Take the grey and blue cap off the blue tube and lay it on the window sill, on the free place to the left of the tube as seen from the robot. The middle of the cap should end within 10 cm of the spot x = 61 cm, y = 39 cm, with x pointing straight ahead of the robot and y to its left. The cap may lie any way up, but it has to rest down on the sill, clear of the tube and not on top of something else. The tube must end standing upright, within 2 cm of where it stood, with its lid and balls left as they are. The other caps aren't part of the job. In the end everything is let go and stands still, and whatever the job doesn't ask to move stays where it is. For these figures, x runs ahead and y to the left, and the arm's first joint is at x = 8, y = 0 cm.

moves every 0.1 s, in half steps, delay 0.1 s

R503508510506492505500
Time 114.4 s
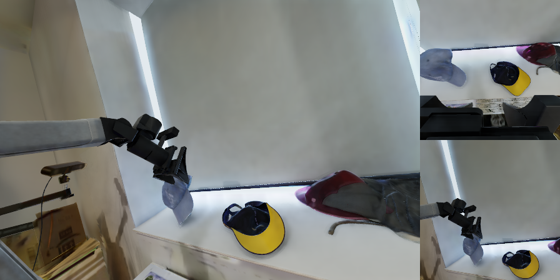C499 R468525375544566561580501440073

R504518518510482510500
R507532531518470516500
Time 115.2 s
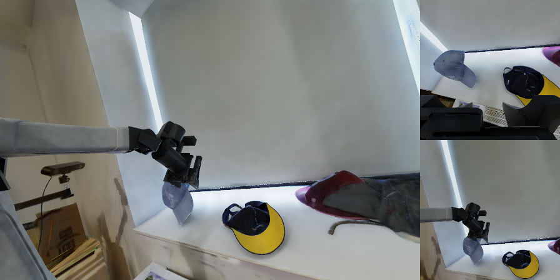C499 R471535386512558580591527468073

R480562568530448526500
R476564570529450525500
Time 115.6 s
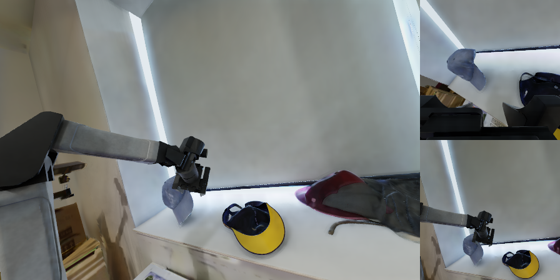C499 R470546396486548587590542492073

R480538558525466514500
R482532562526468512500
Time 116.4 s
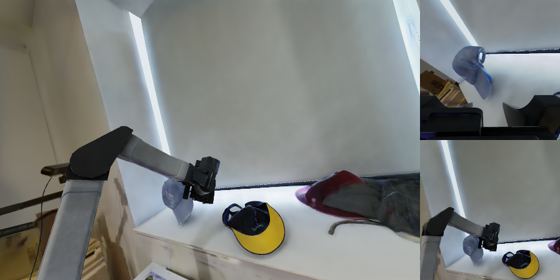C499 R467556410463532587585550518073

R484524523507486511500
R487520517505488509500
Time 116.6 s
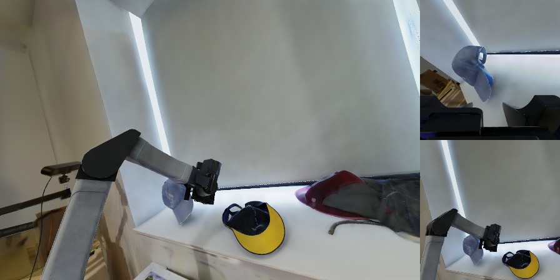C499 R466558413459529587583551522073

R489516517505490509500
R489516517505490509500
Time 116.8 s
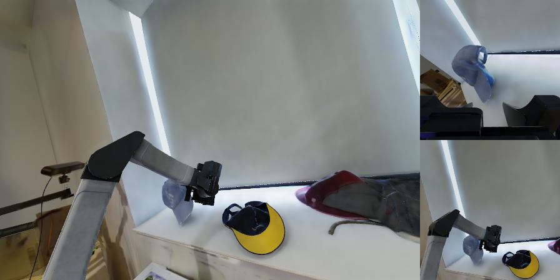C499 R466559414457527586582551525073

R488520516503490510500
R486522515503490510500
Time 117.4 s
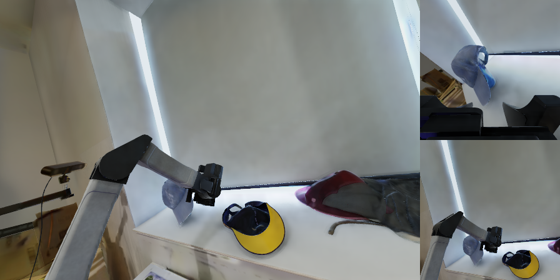C499 R466560416454524586580552528073

R492512501498496506500
R490514500498496506500
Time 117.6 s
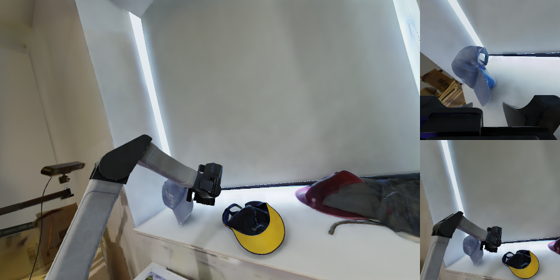C499 R466560417454523586580552529073

R491514498498496506500
R492512497498498506500
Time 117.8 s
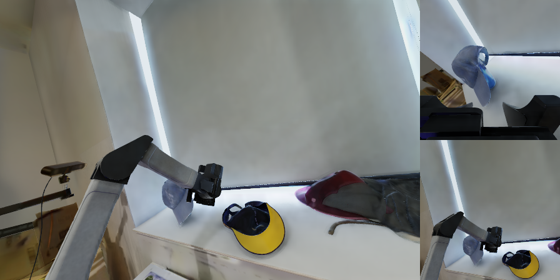C499 R465561417453523585579553530073

R497506498
hold
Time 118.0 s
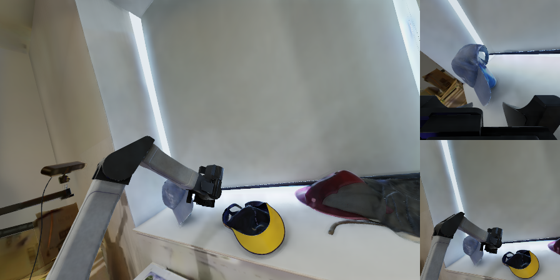C499 R465561417452523585579554530073

hold
hold
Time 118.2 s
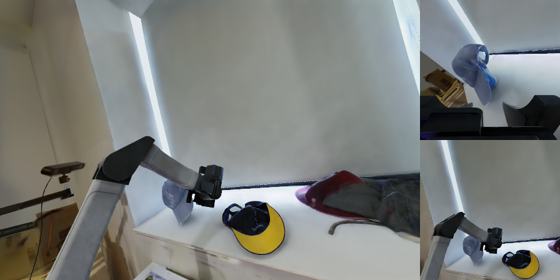C499 R465561417452523585578554530073

hold
R474516505509494502500
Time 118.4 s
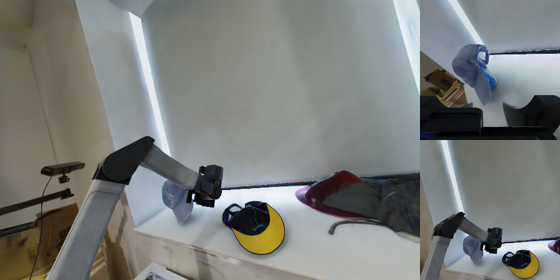C499 R465561417452522585578554530073

R449528511516486505500
R432536526518482509500
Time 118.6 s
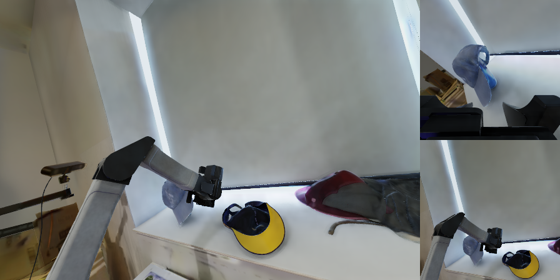C499 R462562417450519585578554533073

R431532543520482510500
R444514553519488508492
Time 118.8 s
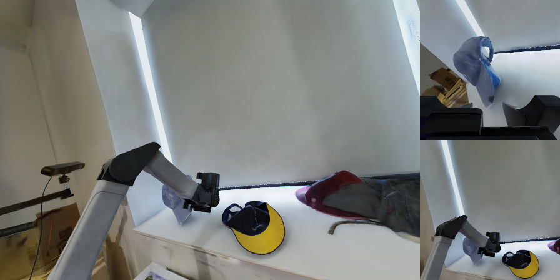C499 R457567419446516582574556537073

R455500554519494502492
R461486528516498499481
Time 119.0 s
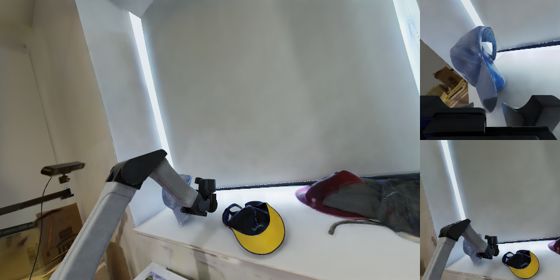C499 R452570423442512581570557542065

R461482505511502499488
R463486492507506498483
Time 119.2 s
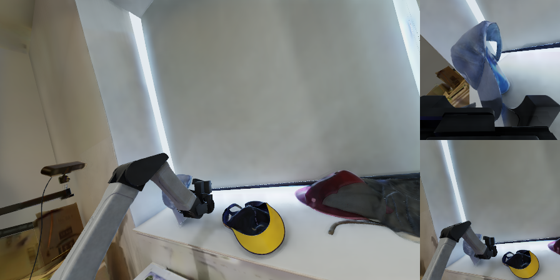C499 R446570425439508579569556547041

R463486489504508498500
R464474497506508495487
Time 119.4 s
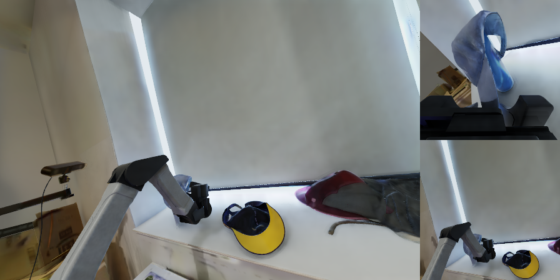C499 R442573422440509579568559545035

R462464503509506492500
R461462511512506491489
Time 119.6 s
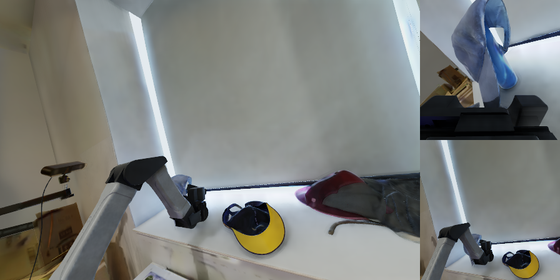C499 R438573421439509579567559545030

R462464513512508491500
R461470515508508493491
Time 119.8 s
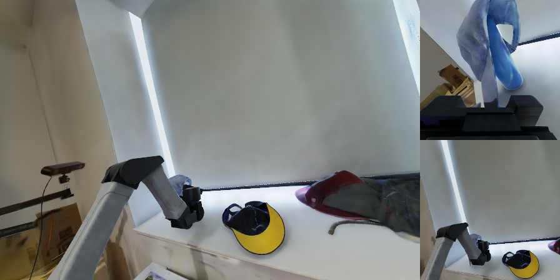C499 R435573422439509579568558546029

R461470515508508493500
R463468522508508493491
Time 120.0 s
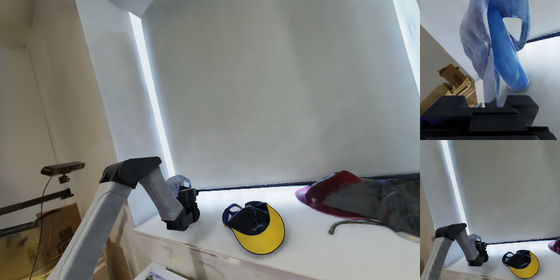C499 R430573422439509579568557546022

R463468525509510495500
R465470529508510496491
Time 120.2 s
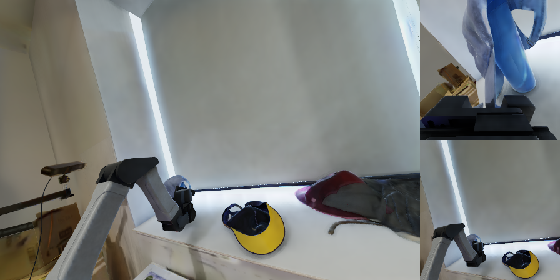C499 R427573423439509578568557546017

R464470530508510496500
R471470528506510495493
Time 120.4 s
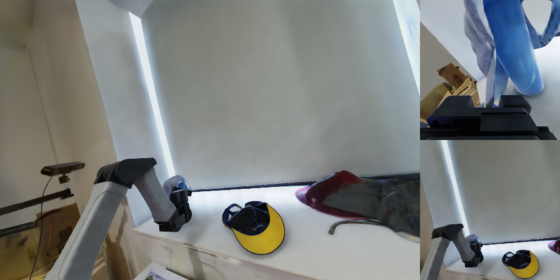C499 R421572425439509579568556547009

R476470524505510496500
R491472518505510496490
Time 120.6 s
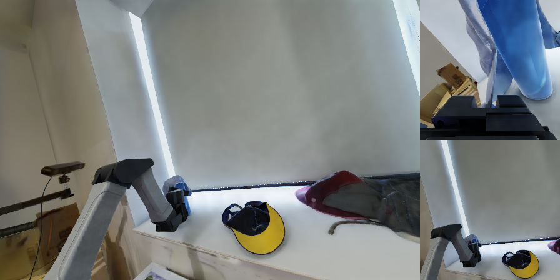C499 R418572426439509579569556546007

R503470512505508496493
R508470509507508498494
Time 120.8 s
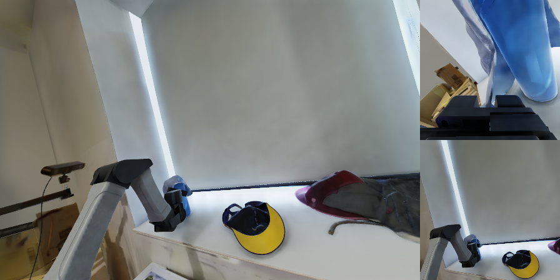C499 R418573427440510579569556546005

R508470506508506496495
R508470506508506496495
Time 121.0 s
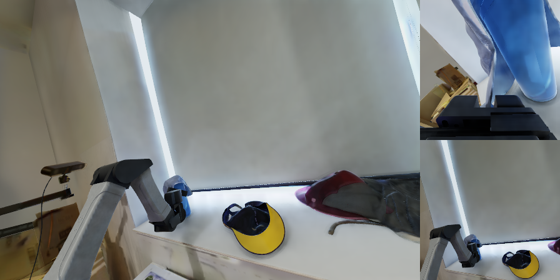C499 R418572427440510579569557545005

R510458510508506496495
R511448516508504496495
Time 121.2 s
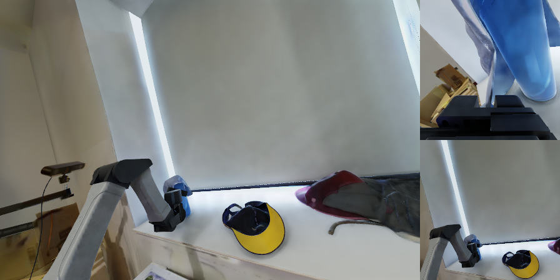C499 R418572427441510580570556545005

R508426519505504496495
R508414522
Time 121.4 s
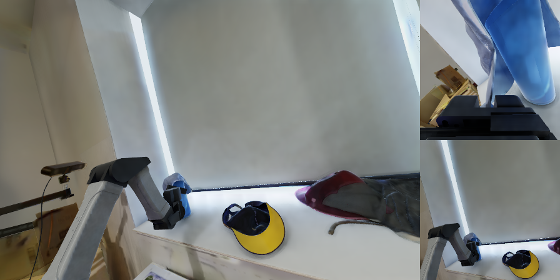C499 R418569427441509581570555545005

R505394526
R499378530
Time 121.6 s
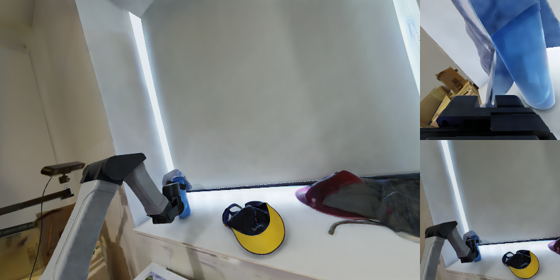C499 R419562429442508581571555545005

R492384529
R491396528
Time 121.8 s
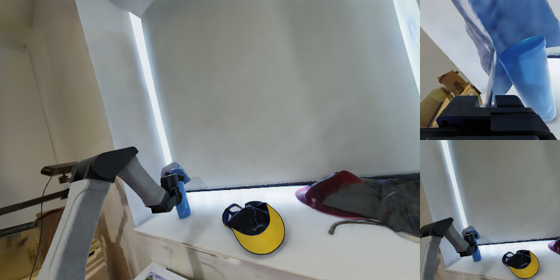C499 R418550432442507581571552547005

R493428522
R496452515490502503495
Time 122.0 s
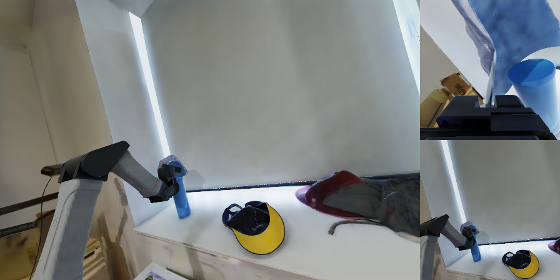C499 R417543433442506581571551548005

R499478507490502503495
R502488504493502502495
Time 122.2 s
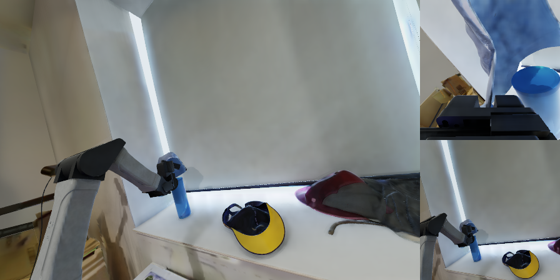C499 R417541434442508581571553546005

R502488504
R502482504
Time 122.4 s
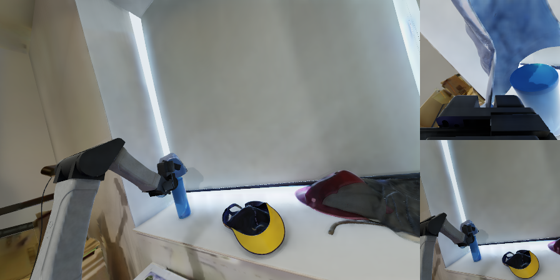C499 R417541434442509581571555545005

R502480507
R502480507
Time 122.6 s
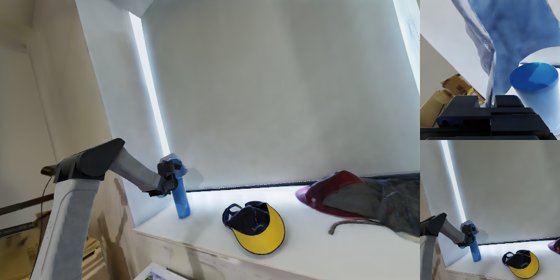C499 R417542434442509581571555544005

R502480507
R502484504
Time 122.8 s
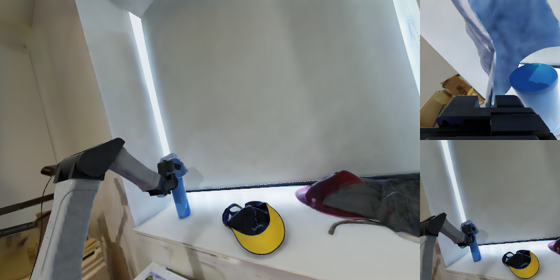C499 R417541435442509581571555544005

R500488500
R500496500
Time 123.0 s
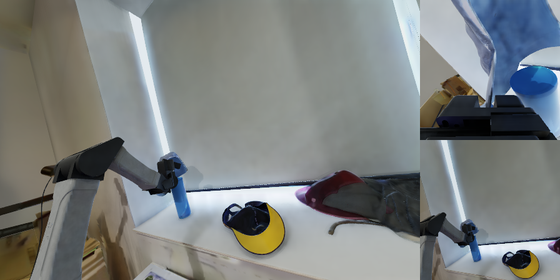C499 R418539435442508581571554545005

hold
hold
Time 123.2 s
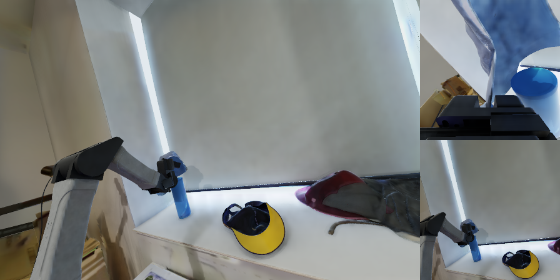C499 R418539435442508581571554545005

hold
R492506501496500492495
R480510502491502483495
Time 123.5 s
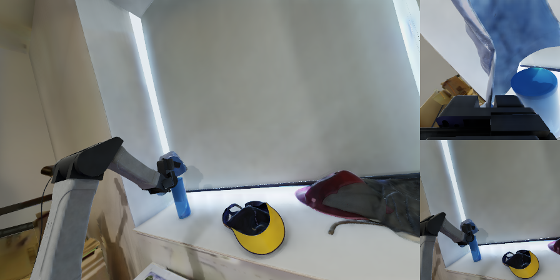C499 R417539435443509581571554544005

R468514503486504469495
R460516499482506458495
